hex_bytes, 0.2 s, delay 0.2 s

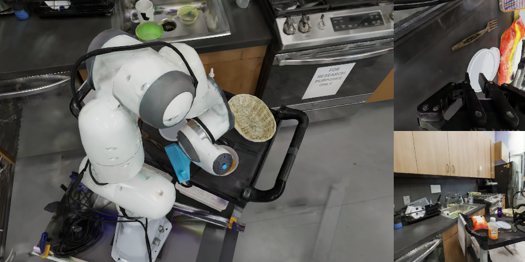R -57 1042 573, -40 69 61, -35 -72 59, 25. Camera 1078, 0 86 51, 100 0 0

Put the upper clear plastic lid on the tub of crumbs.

8037FA804800800800B7C
